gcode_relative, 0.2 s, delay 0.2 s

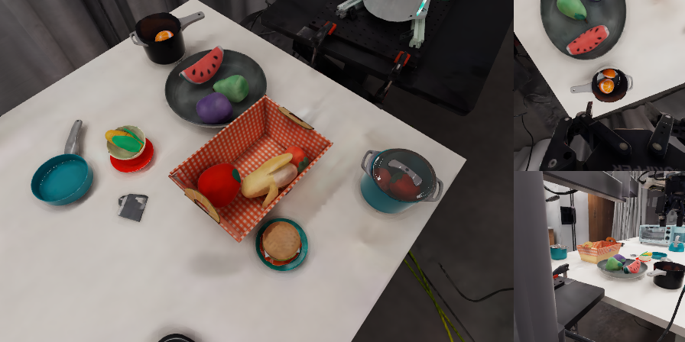R 426 -447 229, -1 0 -100, 84 -54 -1, 88. Camera 811 119 550, -37 -26 -89, -56 83 0

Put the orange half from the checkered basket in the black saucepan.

G91 G1 X-0.9 Y-0.3 Z0.5 A0.0 B0.1 C-0.2 S88.0
